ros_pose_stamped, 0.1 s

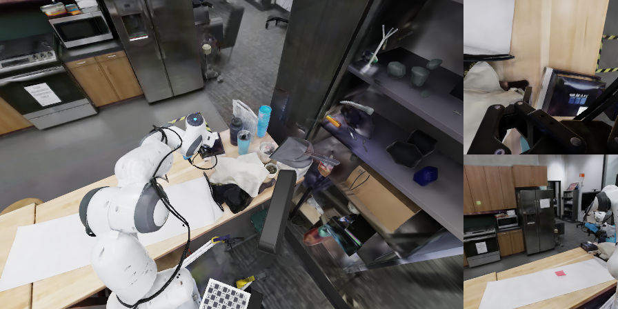R 484 -466 214, 27 -7 -96, 95 -17 28, 82. Camera -149 -203 1116, 45 -35 -82, -62 -78 0
pose: {position: {x: 0.4840, y: -0.4655, z: 0.2142}, orientation: {x: 0.761, y: 0.634, z: 0.083, w: 0.114}}
gripper: {position: 0.0820}

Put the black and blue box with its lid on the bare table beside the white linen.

pose: {position: {x: 0.4998, y: -0.5089, z: 0.2102}, orientation: {x: 0.798, y: 0.586, z: 0.081, w: 0.117}}
